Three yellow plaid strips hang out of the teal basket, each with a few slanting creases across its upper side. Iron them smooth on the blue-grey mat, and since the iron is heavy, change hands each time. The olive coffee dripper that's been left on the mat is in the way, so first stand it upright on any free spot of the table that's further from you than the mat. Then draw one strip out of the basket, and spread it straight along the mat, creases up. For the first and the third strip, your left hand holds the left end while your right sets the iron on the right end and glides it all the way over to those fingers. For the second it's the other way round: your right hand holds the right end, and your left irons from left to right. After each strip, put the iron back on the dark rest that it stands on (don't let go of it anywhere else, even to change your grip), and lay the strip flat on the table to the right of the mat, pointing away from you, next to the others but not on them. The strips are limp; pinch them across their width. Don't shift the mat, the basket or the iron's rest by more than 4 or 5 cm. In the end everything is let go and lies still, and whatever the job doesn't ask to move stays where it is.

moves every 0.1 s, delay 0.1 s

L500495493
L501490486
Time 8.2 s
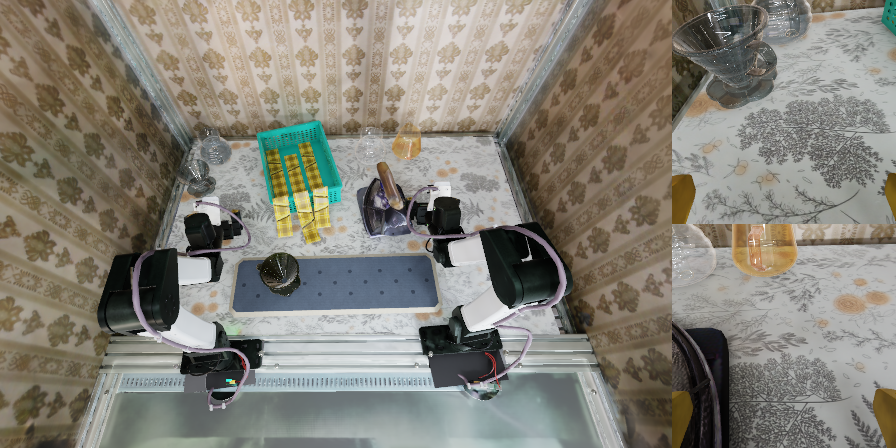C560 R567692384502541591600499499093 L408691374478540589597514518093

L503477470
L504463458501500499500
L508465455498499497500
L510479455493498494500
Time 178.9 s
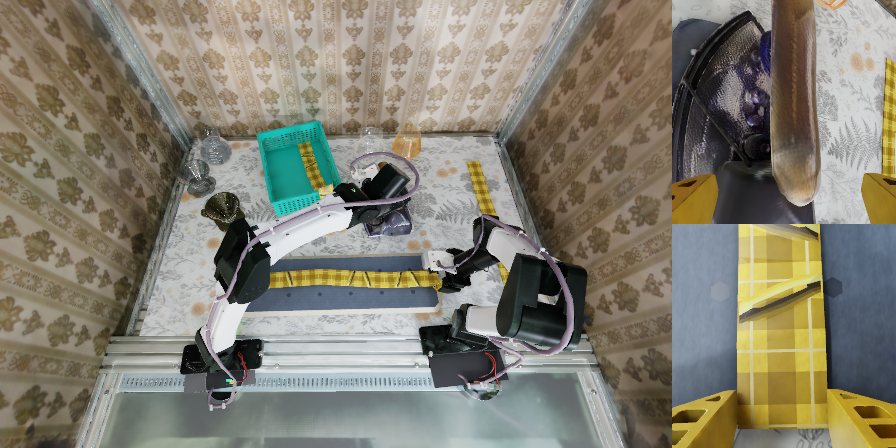C560 R566705325451587500499500600044 L536675373535572560583446516070

L510514518
L505509517
L503507516
L504508517
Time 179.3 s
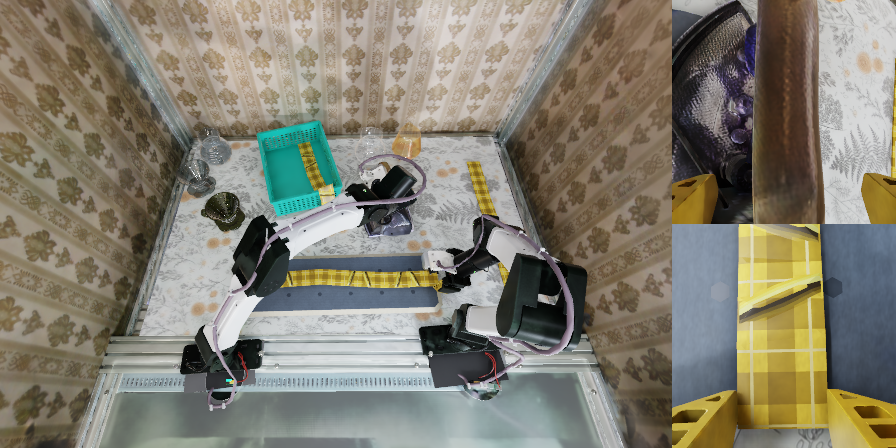C560 R566705325451587500499500600044 L540680377535572560582446517070

L503511515500501500500
L502511512
L501509509
L502508507
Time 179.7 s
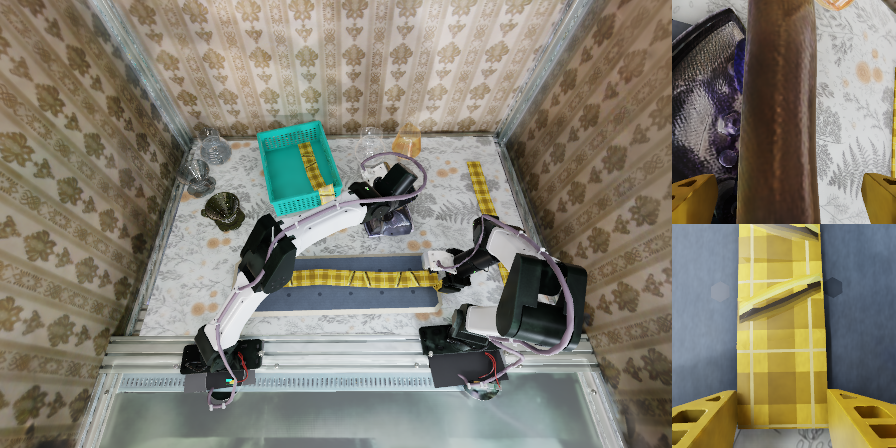C560 R566705325451587500499500600044 L541682381534571561582446518070

L503510507
L503511507
L503513506
L502511504498503501500
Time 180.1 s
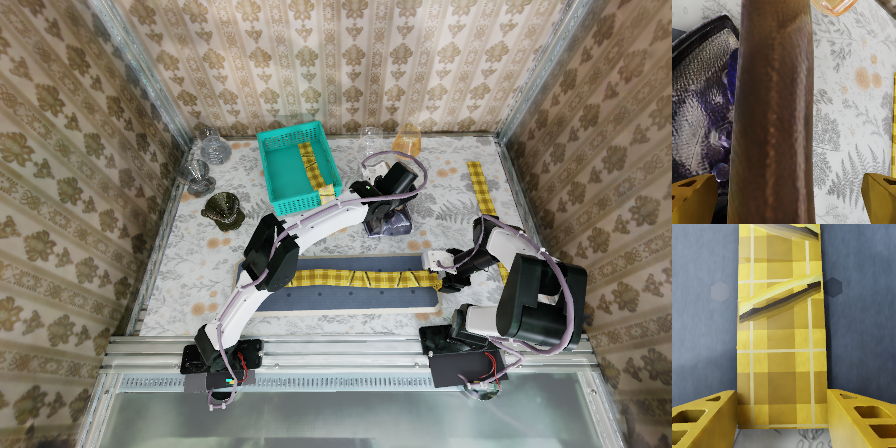C560 R566705325451587500499500600044 L542683383534571562582445518070

L501509502498503500500
L500508500498503500500
L500508499498503500500
L500508499498503500500
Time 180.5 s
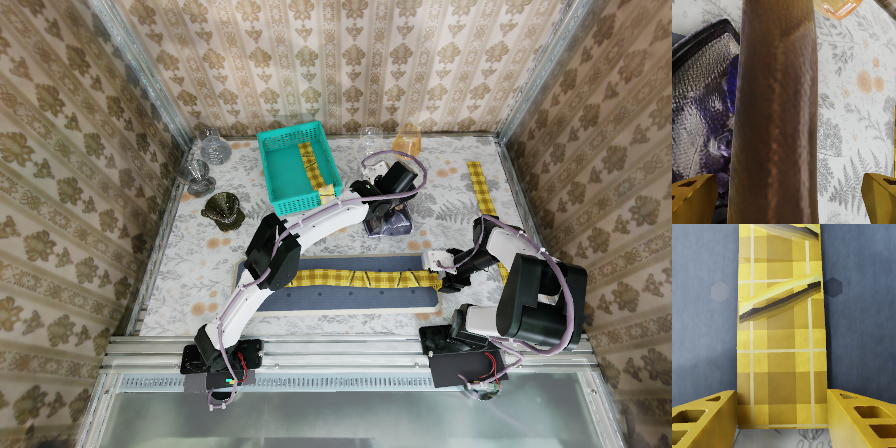C560 R566705325451587500499500600044 L542683384534570563582445518070

L500508499497503501500
L500508498497503501500
L500508497498503501500
L500508497498502501500
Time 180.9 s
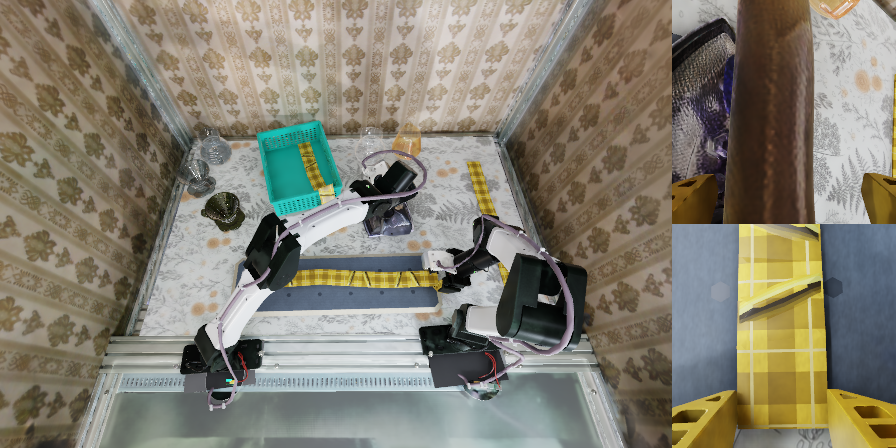C560 R566705325451587500499500600044 L542683384535570562582445517070

L500507498
L499507498
L498506499
L498505499
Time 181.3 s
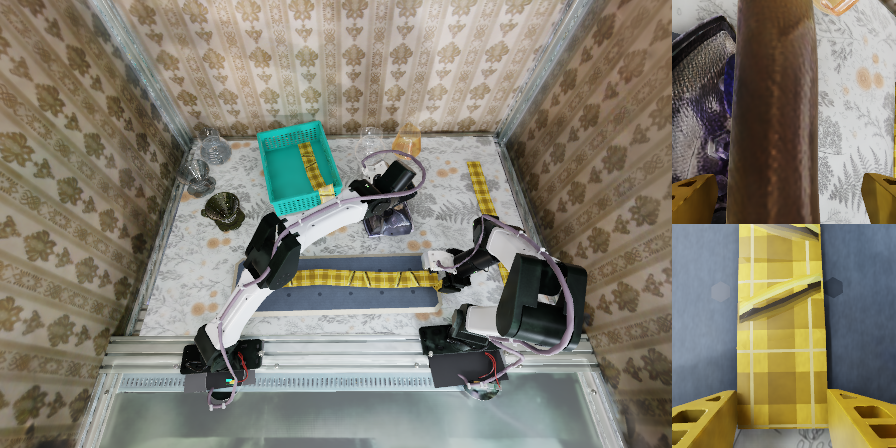C560 R566705325451587499499500600044 L542684385535571561582445517070

L499504498
L500503498
L500502498
L500502499
hold
L500501498
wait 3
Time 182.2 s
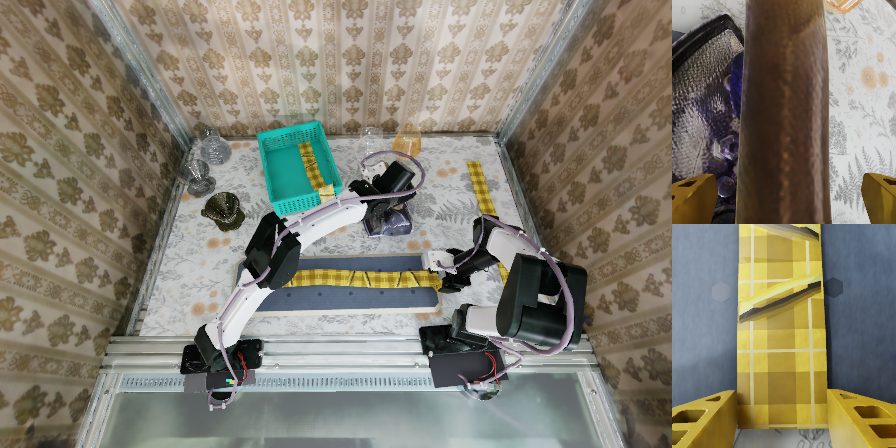C560 R566705325451587499499500600044 L542685385535571561582446517070

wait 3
L501500498500500500460
L501500498500500500460
L505496499500501498460
L502500496498500500464
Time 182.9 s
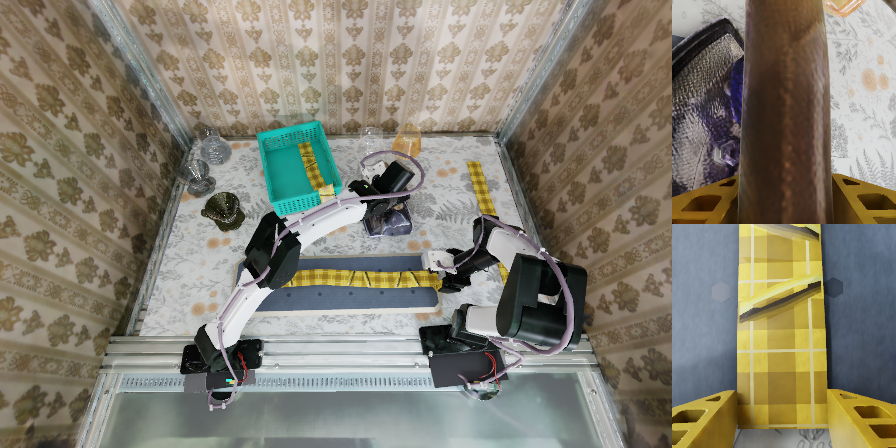C560 R566705325451587499499500600044 L541685385535571561582446516036

L502500496499500500465
L501500497499500500465
L501500497
L501500497
L501499497
L501500497
L501499497
L501499497
L501499498
L502499498
L502491498499500499490
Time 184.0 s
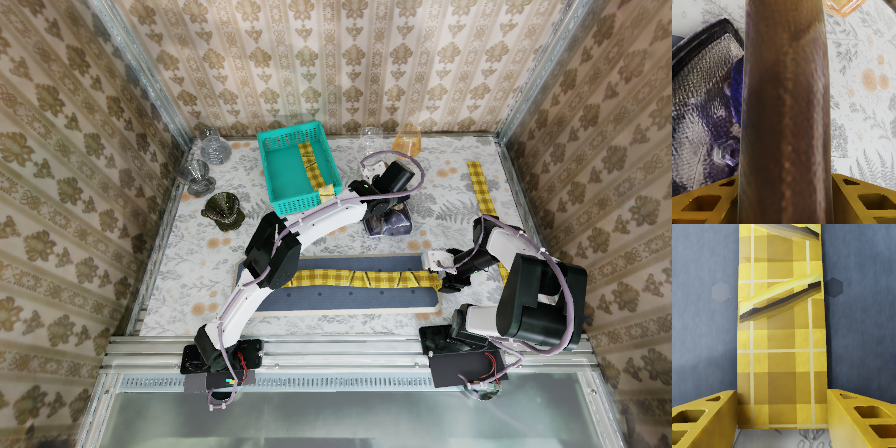C560 R566705325451587499499500600044 L541685385535571561582446516036

L501484498498500499490
L498467495496500499490
L494451492495501499490
L492446491497502499490
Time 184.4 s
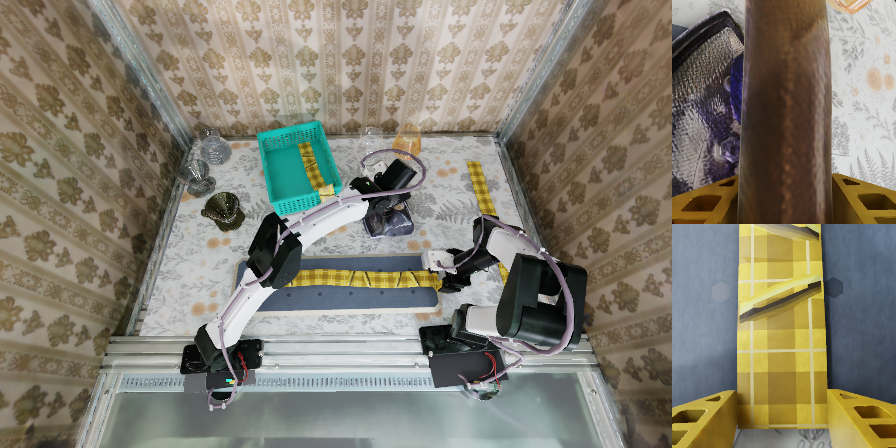C560 R566705325451587499499500600044 L541685384532576557582447524036

L489441491501504499490
L490443497505504499490
L491444503508504498490
L493443505509504497490
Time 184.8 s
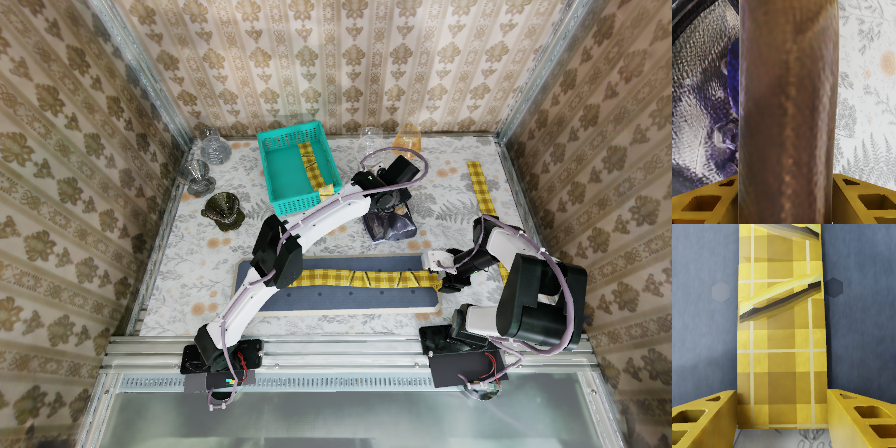C560 R566705325451587499499500600044 L541684380531581550582451529036

L493444508511504497490
L494443509511504497490
L494443509512504497490
L494444510512504497490
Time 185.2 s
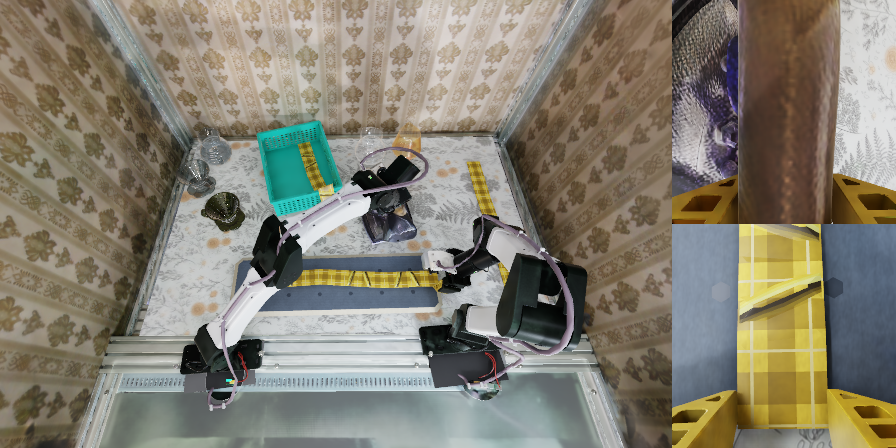C560 R566705325451587499499500600044 L540684378530583548584453528036

L496446512512503496490
L496447512512502495490
L497448513512500493490
L500449515512498491490
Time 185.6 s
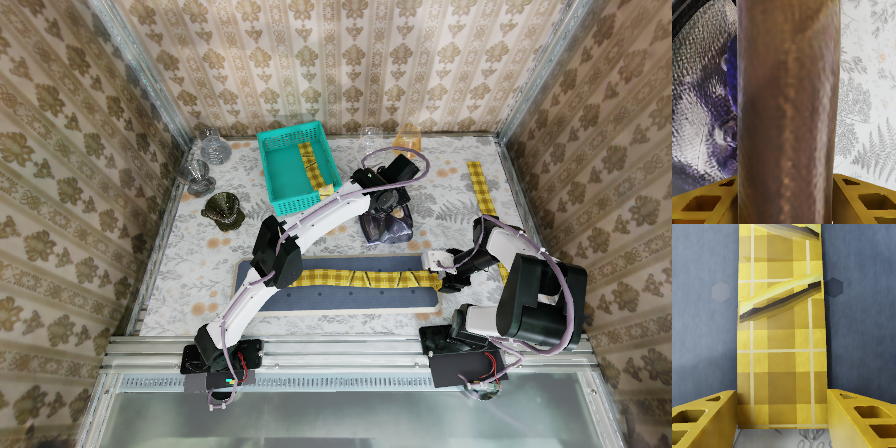C560 R566705325451587499499500600044 L539684377529584546587457523036

L502451514511497490490
L505452516512496488490
L509454518512496487490
L511460518512496487490
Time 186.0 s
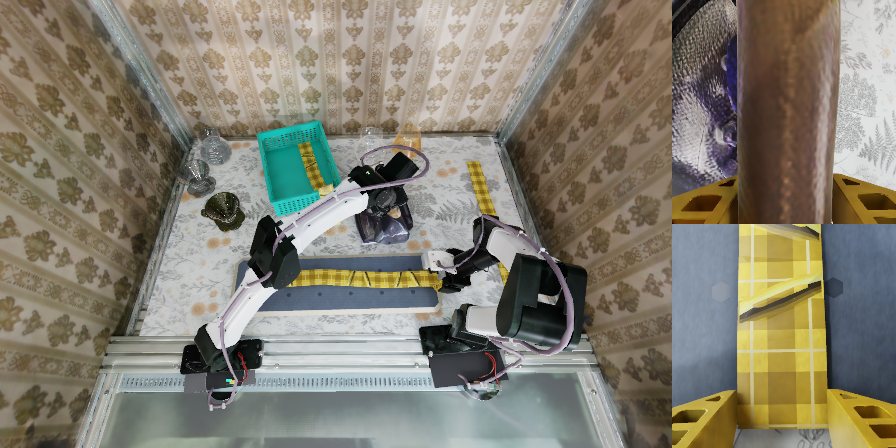C560 R566705325451587499499500600044 L536678376528584547588458522036

L513472517510497488490
L515485516507498490490
L516496513505498492490
L515501510503499493490
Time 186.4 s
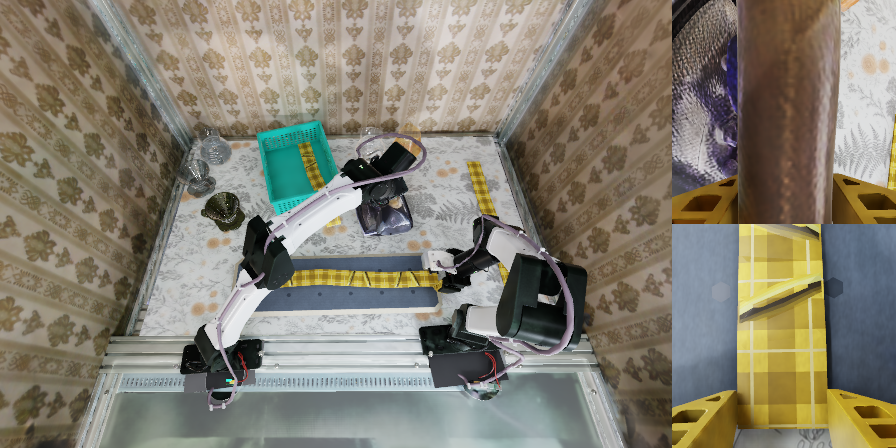C560 R566705325451587499499500600044 L536671379531579552585453521036

L515501508503500494490
L514502507503500495490
L513503506502500496490
L510505505501500497490
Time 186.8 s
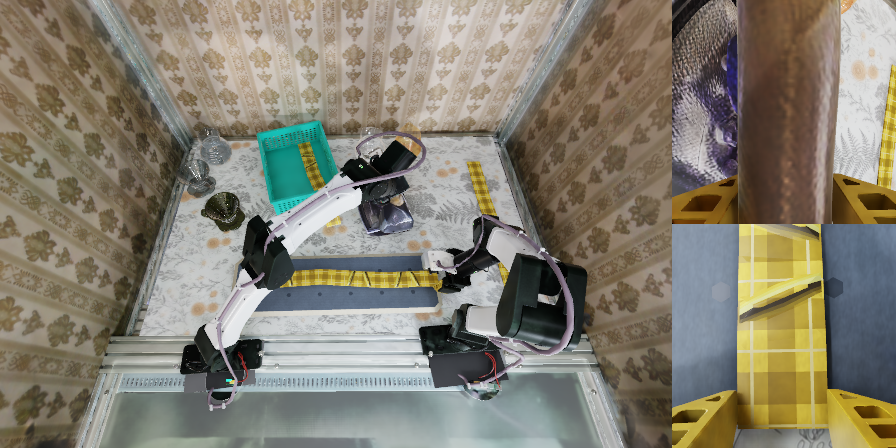C560 R566705325451587499499500600044 L538669380533577555583449521036

L507507504
L506508504
L506507503
L506505503
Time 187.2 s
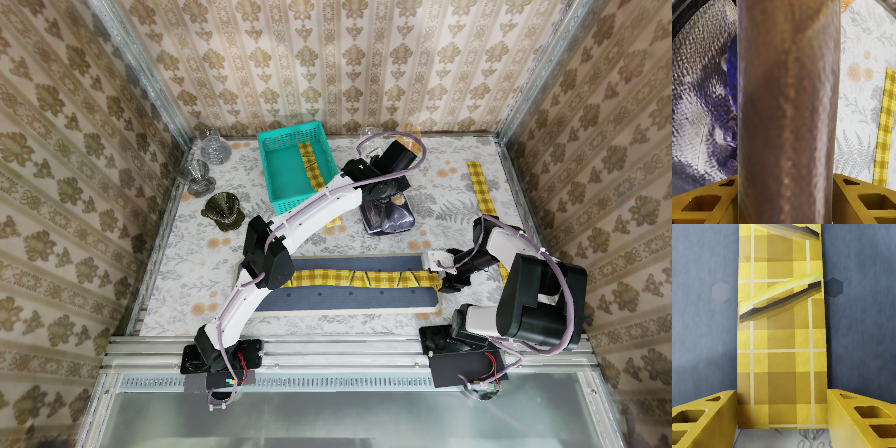C560 R566705325451587499499500600044 L538671380533577554583449522036

L504501502
L503496502
L503493502502501497490
L503493501502501497490
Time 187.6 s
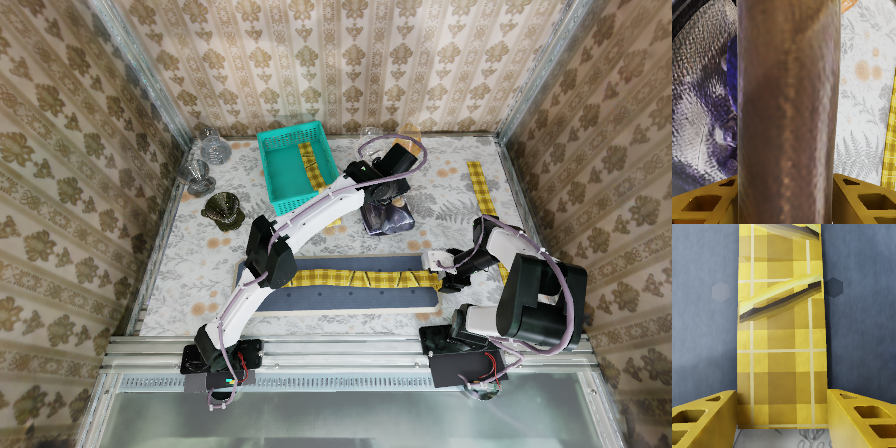C560 R566705325451587499499500600044 L539673381533578554584450522036

L503493501502501498490
L502494500
L501495500
L501495500
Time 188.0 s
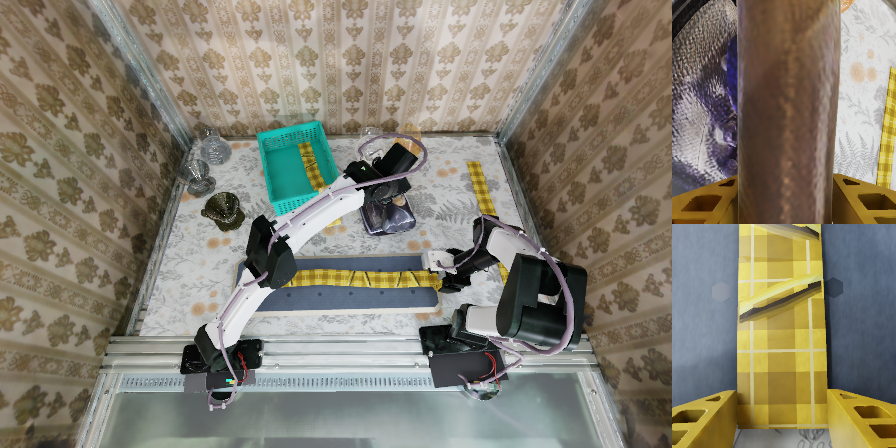C560 R566705325451587499499500600044 L539672381533577555583449522036

L499496497
L497496494
L492496485500502499490
L486489476499503499490
L480475465500504497490
L480461460502505494490
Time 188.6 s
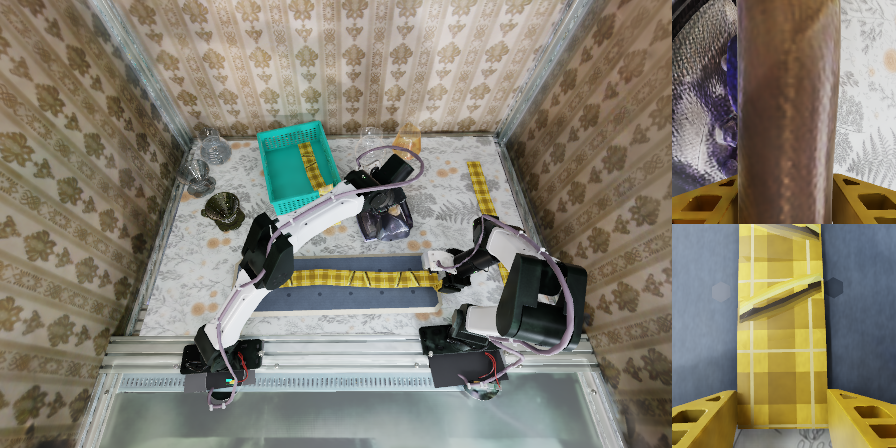C560 R566705325451587499499500600044 L534683376529582549586456524036

L489454467504504492490
L492456467505505491490
L491466465504505492490
L483479457501505495490
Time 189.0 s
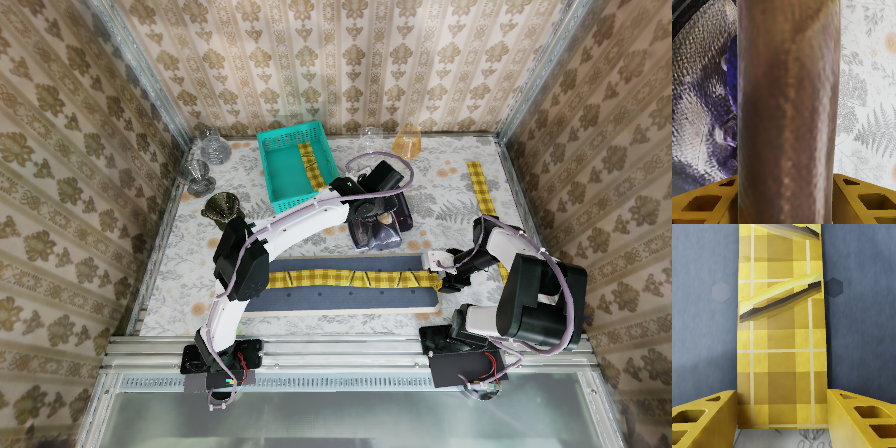C560 R566705325451587499499500600044 L529674367535578551584450520036

L484490465498504498490
L483494465497504499490
L481495465497504498490
L476494459497504498490
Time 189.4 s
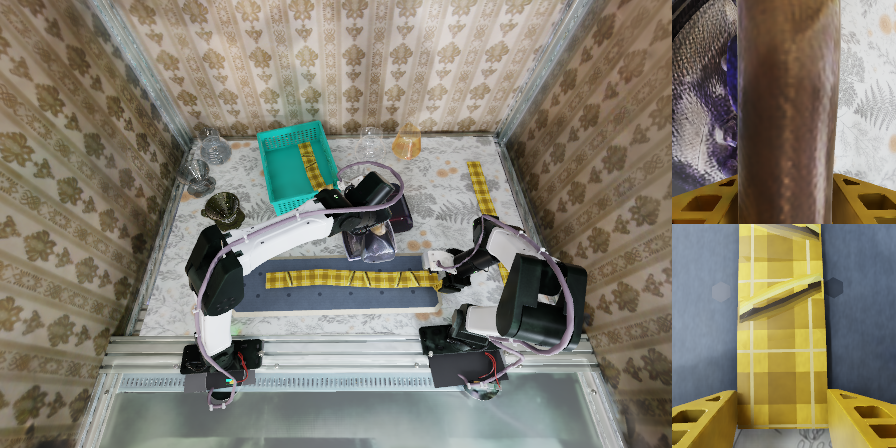C560 R566705325451587499499500600044 L523673357536580548585450517036

L481491465497504498490
L481490467498504497490
L478493467497504497490
L472498463496505498490
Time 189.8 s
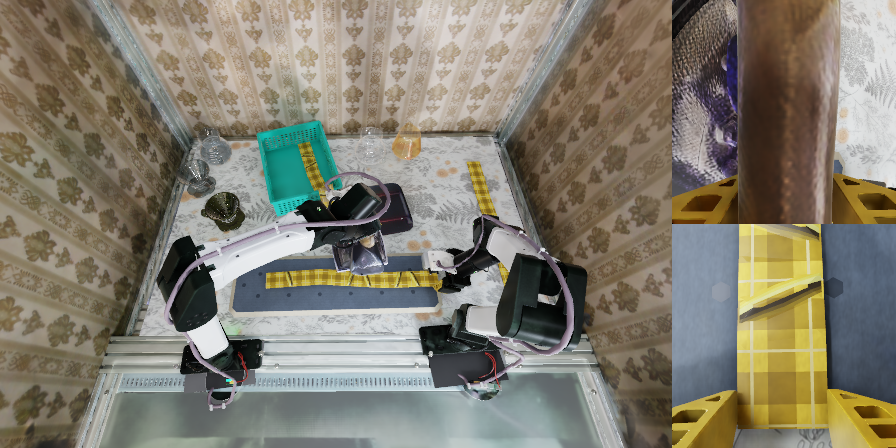C560 R566705325451587499499500600044 L516670348539579547585449515036

L465502464495505500490
L463505466494506501490
L465507469494506501490
L462509473494507502490
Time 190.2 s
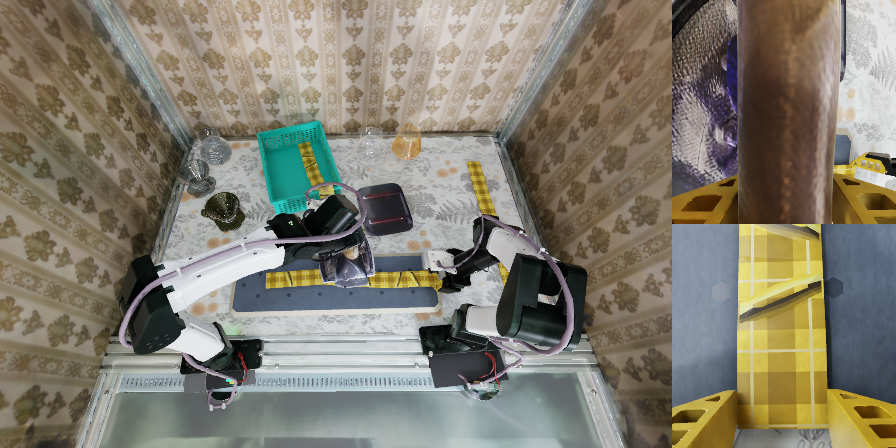C560 R566705325451587499499500600044 L506668339543579544584447513036

L457512478493507503490
L458514482493507504490
L456515484493507505490
L457517483492509504490
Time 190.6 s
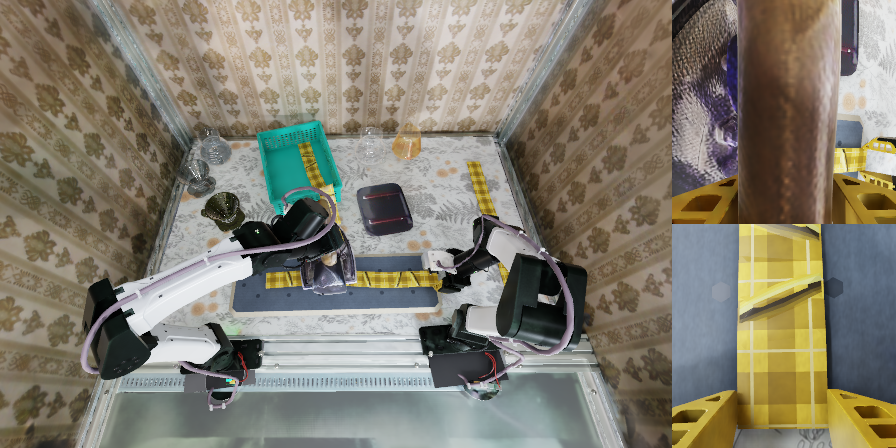C560 R566705325451587499499500600044 L492667337543579543584447513036

L461518482491510503490
L462520480491511503490
L463521479490512503490
L468522479489512503490
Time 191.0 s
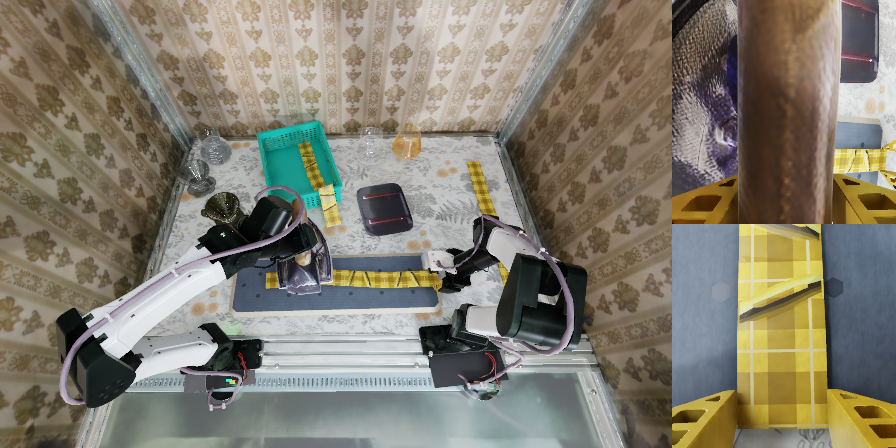C560 R566705325451587499499500600044 L477667337543579543585448512036

L469526478488513502490
L470530477488514501490
L481529477487514500490
L485533475487514500490
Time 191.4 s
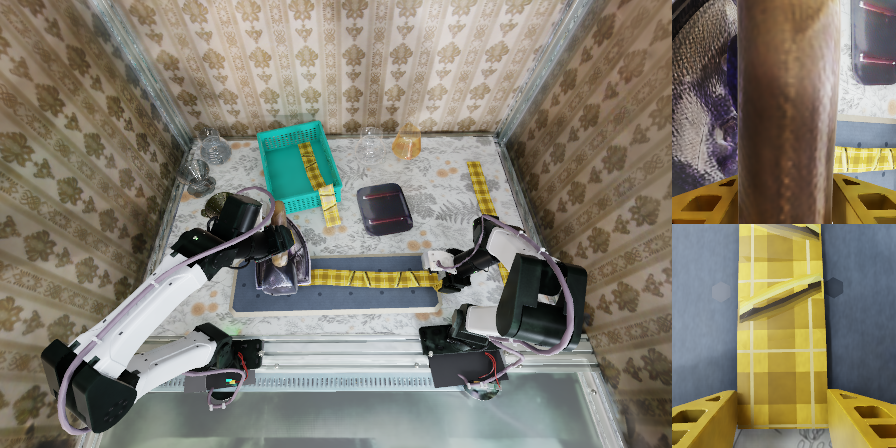C560 R566705325451587499499500600044 L463669337540581542586451512036

L491535475487514498490
L498532475487513495490
L501532478487512495490
L505529480488511494490
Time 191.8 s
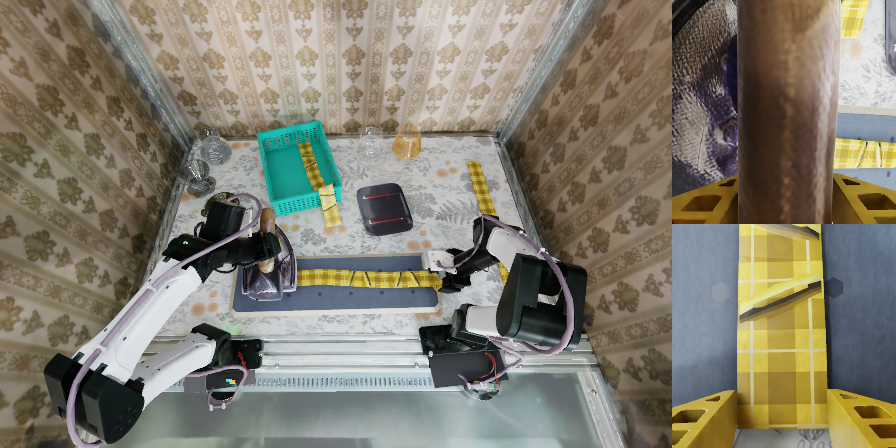C560 R566705325451587499499500600044 L457675335539584539588454510036

L508527481489511493490
L510524481489510493490
L512522482490509492490
L514520483490508492490
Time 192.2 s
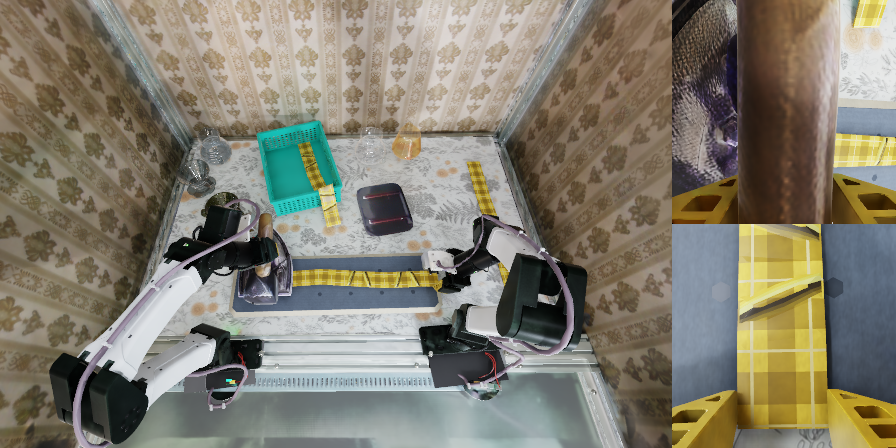C560 R566705325451587499499500600044 L455680334539585537589456508036

L514521483490508492490
L514521483489508492490
L514521483489508492490
L514521482488507492490
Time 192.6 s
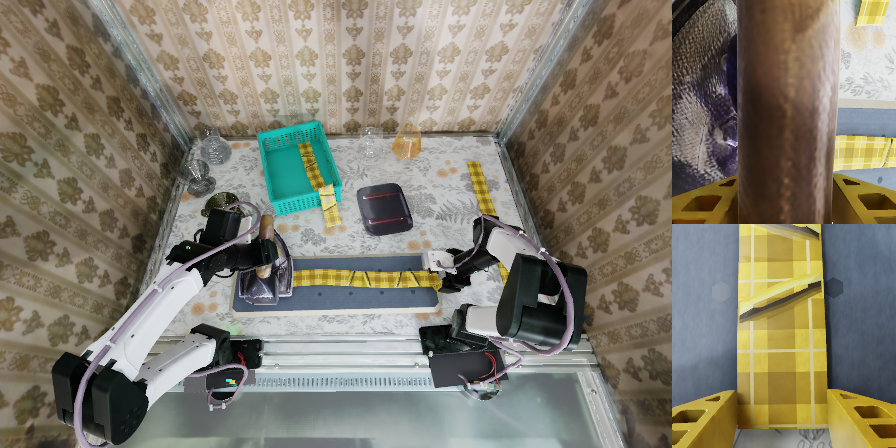C560 R566705325451587499499500600044 L455682334539584538589455507036

L514519482488507492490
L513518482488507492490
L513517482488507493490
L513517481488507493490
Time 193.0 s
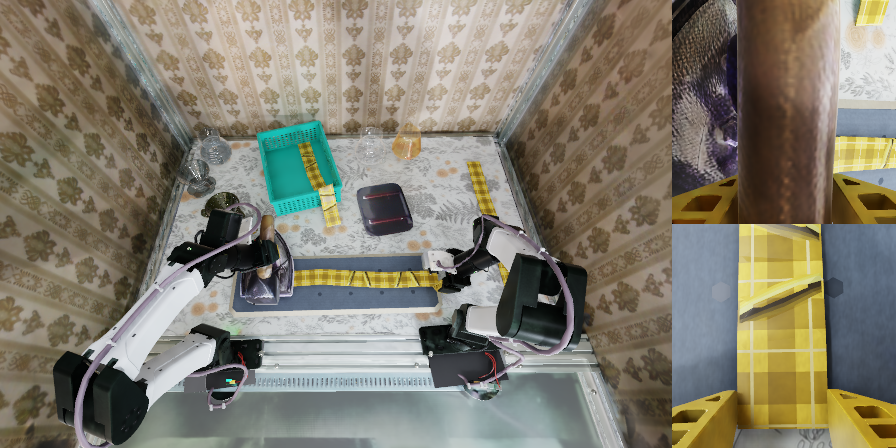C560 R566705325451587499499500600044 L455682335540583538589454507036

L512517481488507493490
L513517481488507493490
L512516481488506494490
L511514482488506495490
